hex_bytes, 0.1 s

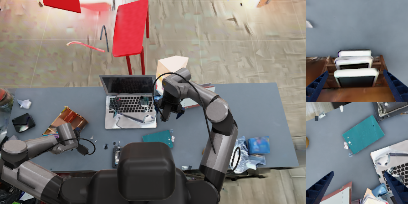R 78 1123 409, -7 97 -23, -95 0 31, 100. L -475 1280 303, -26 95 16, -55 0 -84, 101. Camera 1351, 0 92 39, 100 0 0

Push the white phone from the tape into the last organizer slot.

80080080080080080000C84B837743800800800000
